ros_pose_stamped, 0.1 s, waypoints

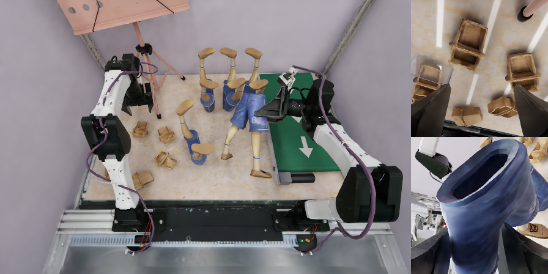R 299 -133 286, 22 97 -4, 40 -13 -91, 59. L 430 327 144, 21 14 -97, 24 -97 -9, 76. Camera -117 19 860, 50 3 -87, 0 -100 -4
right_pose: {position: {x: 0.2994, y: -0.1328, z: 0.2857}, orientation: {x: -0.717, y: -0.075, z: -0.225, w: 0.655}}
right_gripper: {position: 0.0586}
left_pose: {position: {x: 0.4300, y: 0.3272, z: 0.1442}, orientation: {x: -0.985, y: -0.118, z: -0.112, w: 0.057}}
left_gripper: {position: 0.0757}

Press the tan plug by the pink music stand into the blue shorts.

right_pose: {position: {x: 0.3136, y: -0.1118, z: 0.2854}, orientation: {x: -0.684, y: -0.199, z: -0.367, w: 0.598}}
right_gripper: {position: 0.0181}
left_pose: {position: {x: 0.4235, y: 0.3519, z: 0.0922}, orientation: {x: -1.000, y: 0.020, z: -0.009, w: 0.007}}
left_gripper: {position: 0.0762}
